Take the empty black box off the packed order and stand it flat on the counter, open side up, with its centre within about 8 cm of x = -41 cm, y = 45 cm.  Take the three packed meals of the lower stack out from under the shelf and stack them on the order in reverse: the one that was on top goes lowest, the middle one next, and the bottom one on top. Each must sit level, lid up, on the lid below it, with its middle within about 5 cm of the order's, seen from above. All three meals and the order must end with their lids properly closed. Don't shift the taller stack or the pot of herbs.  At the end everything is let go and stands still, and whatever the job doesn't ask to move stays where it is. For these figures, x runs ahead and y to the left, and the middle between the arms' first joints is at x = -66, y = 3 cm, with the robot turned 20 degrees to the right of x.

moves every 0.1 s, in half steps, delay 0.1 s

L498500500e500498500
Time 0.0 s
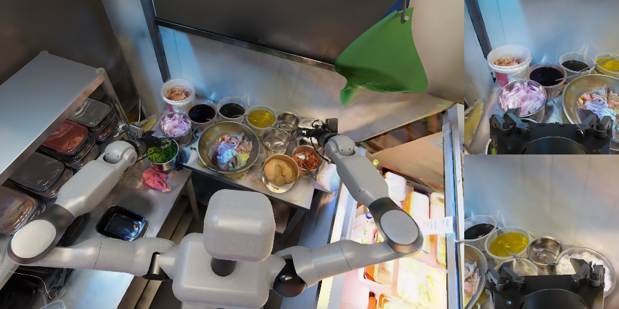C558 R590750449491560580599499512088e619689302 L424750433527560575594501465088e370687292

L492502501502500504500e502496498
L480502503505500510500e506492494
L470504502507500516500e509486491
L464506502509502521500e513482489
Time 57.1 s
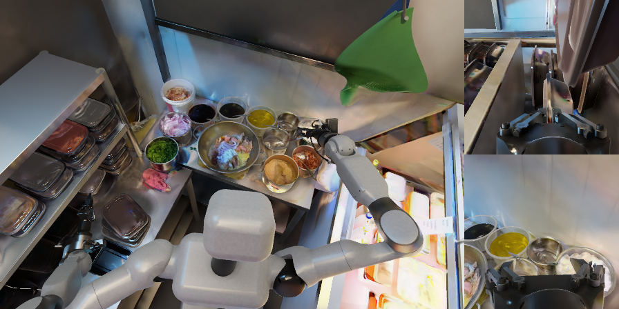C558 R590750449491560580599499512088e619689302 L346780374488499599498600501006e376713243

L552446441502522500494
L543462449502516502494
L545470453500514500494
L528480470500508498494
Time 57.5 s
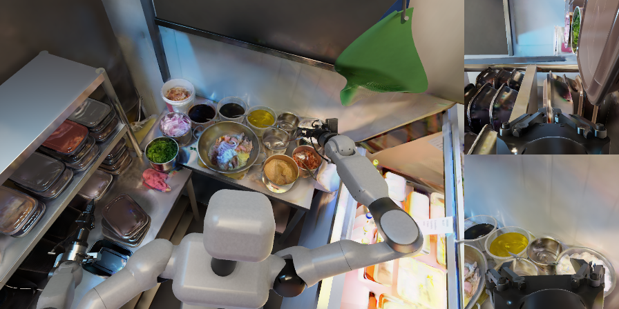C558 R590750449491560580599499512088e619689302 L358769363503497600497600503006e385704236

L526488466500508500494
L541490455500514500494
L544492443500512498494
L524496464500506498494
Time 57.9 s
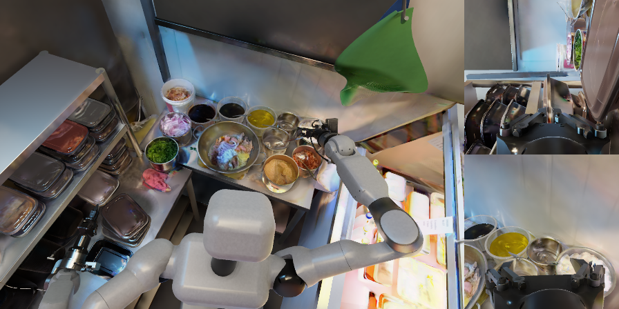C558 R590750449491560580599499512088e619689302 L365766357512497599498600504006e390701233

L527500462498506498494
L539498450500510500494
L542500441500510500494
L524500464500506498494
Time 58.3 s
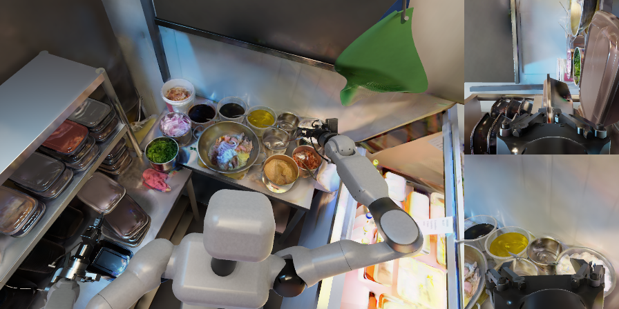C558 R590750449491560580599499512088e619689302 L373765348519496598498600504006e395699230

L524504464498506498494
L539504452500510498494
L542508441498510498494
L522506463
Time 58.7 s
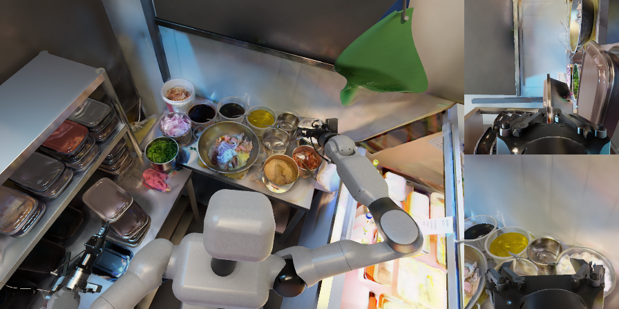C558 R590750449491560580599499512088e619689302 L383765338528496596499600505006e399698227

L516508467500504500494
L525510462500506500494
L523514461500504498494e523512479
L518510469500504498494e521512481
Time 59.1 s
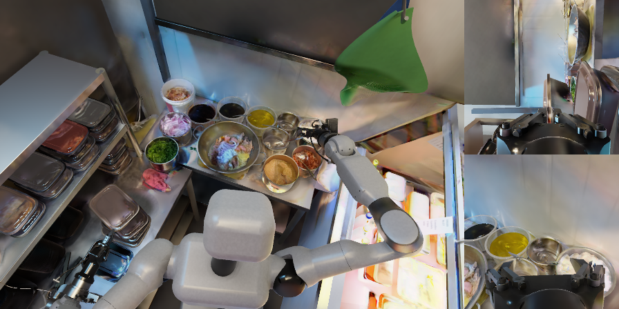C558 R590750449491560580599499512088e619689302 L388767332533496594499600505006e402697226

L514506477
L505504486
L500510494
L500514498
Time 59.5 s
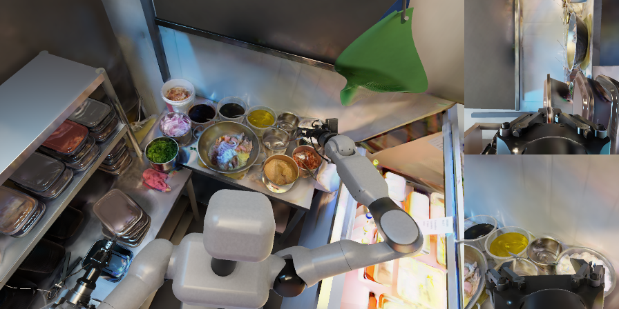C558 R590750449491560580599499512088e619689302 L391768327535496594500600505006e405699223

L498518498
L498518498
L498518498
L498518498
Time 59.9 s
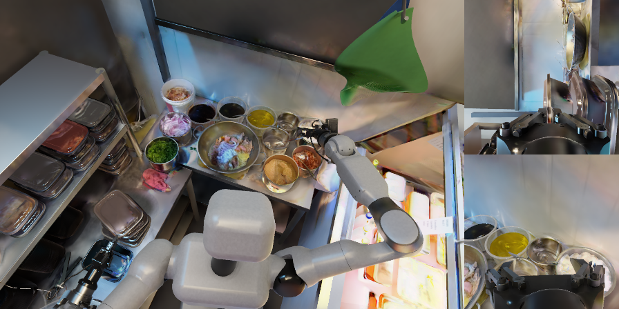C558 R590750449491560580599499512088e619689302 L391771327535495594500600505006e404702223

L498514500
L498508500
L498506498
L498506498
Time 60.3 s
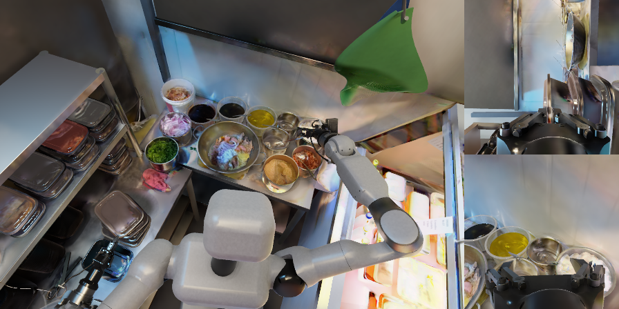C558 R590750449491560580599499512088e619689302 L391773327535495594500600506006e403703222

L498506498
L498504498
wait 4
L500502500498502500526
L500502500500502500526
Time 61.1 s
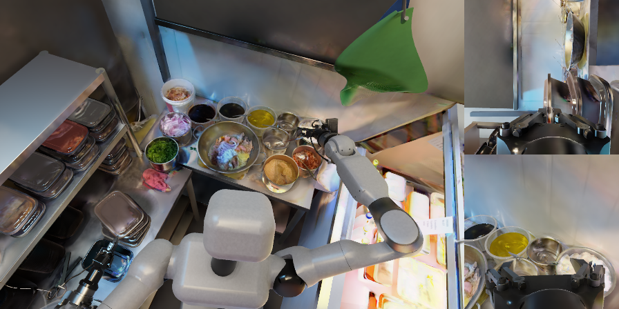C558 R590750449491560580599499512088e619689302 L391773327534495594500600505008e403703222

L500500500500500502521
L502498502500500502506
hold
hold
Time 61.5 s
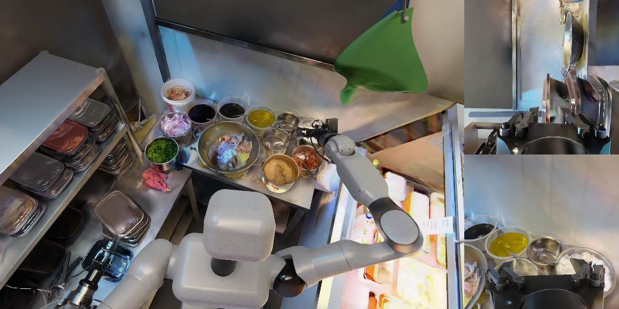C558 R590750449491560580599499512088e619689302 L391773327535496594500600505031e403703223

hold
L492500473
L485500453
L479506449
L486504467
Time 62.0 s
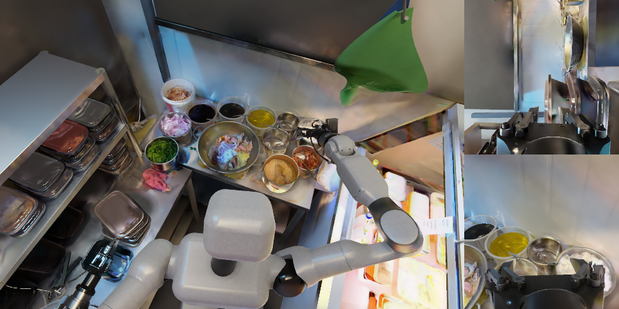C558 R590750449491560580599499512088e619689302 L390773321535495593499600505031e404703222

L481500481
L477498486496500500500
L475496490496500502500
L478494495496500504500
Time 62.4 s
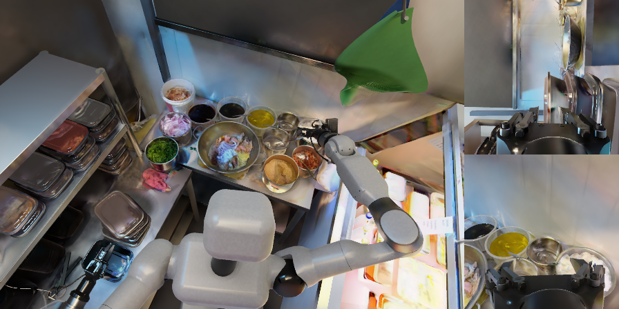C558 R590750449491560580599499512088e619689302 L386773317535497594500600503031e405703221

L482494495e504496500
L484496495
L484498495498498502500
L484496495e502496500
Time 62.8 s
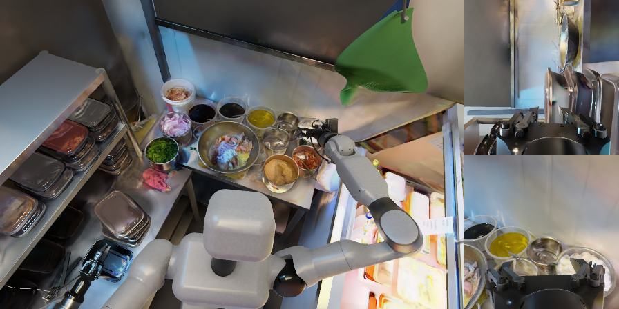C558 R590750449491560580599499512088e619689302 L383772316535499594498600501031e406704220

L486498495
L492498497
Le498494504
hold
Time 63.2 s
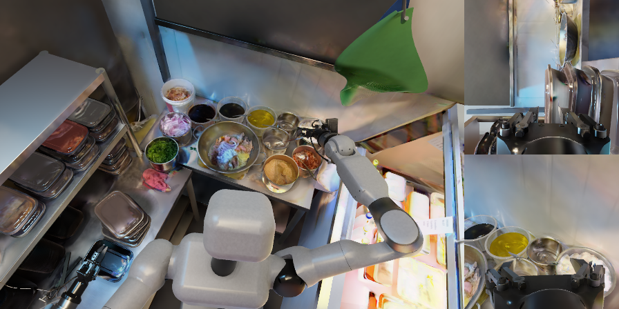C558 R590750449491560580599499512088e619689302 L381772316535500594498600501031e407704220

hold
hold
hold
hold
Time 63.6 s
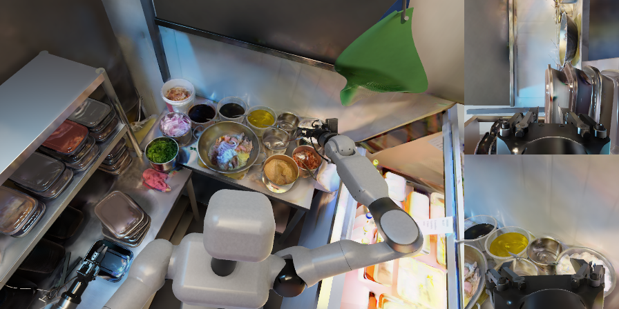C558 R590750449491560580599499512088e619689302 L381771316535500594498600501031e407704220

hold
hold
hold
hold
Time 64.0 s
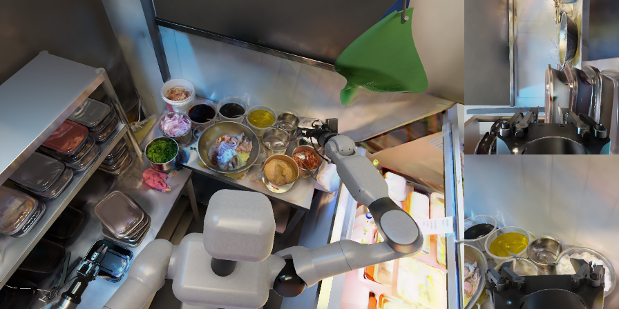C558 R590750449491560580599499512088e619689302 L381771316535500594498600501031e407704220

hold
hold
hold
hold
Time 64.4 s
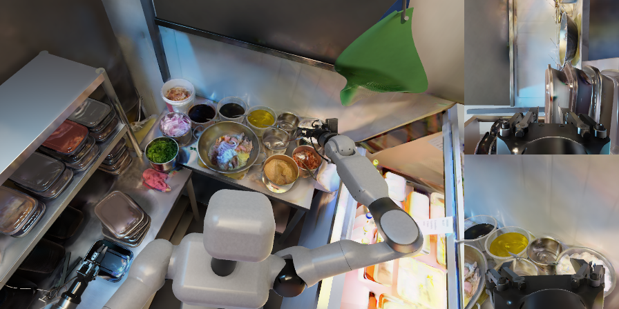C558 R590750449491560580599499512088e619689302 L381771316535500594498600501031e407704220

done
